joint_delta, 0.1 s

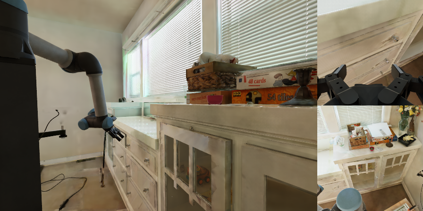R joints -150 8 70 -186 -133 65, 580 294 -257, 54 -48 -69, -67 -75 0, 85. Camera 23 -746 21, 67 74 -3, 74 -67 -2

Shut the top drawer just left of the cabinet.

R501497500499499500501
